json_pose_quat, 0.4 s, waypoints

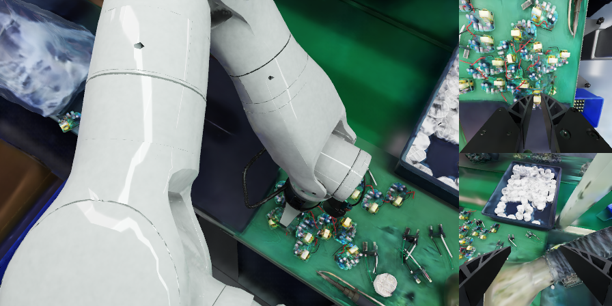R 357 -316 229, 53 14 -83, 25 -97 -1, 89. L 264 127 79, 1 1 -100, -100 -1 -1, 19. Camera 39 141 805, 31 20 -93, 55 -83 0
{"right": {"position": [0.357, -0.316, 0.229], "rotation": [0.039, -0.950, -0.118, -0.286], "gripper": 0.089}, "left": {"position": [0.264, 0.127, 0.079], "rotation": [0.007, -0.710, 0.704, 0.000], "gripper": 0.019}}

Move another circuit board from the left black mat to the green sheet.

{"left": {"position": [0.279, 0.027, 0.058], "rotation": [0.000, -0.702, 0.712, -0.003], "gripper": 0.000}}
